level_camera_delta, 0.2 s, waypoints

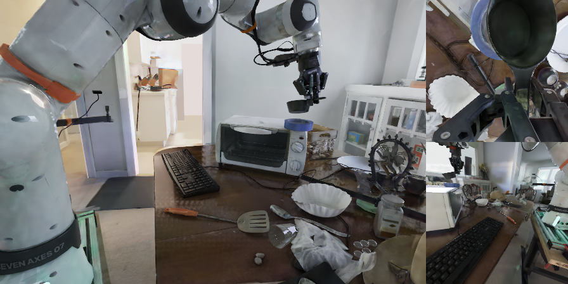R 352 81 781, 22 97 1, 90 -21 38, 26. Camera 393, 0 28 96, 100 0 0

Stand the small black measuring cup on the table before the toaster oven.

R499500500500501500474
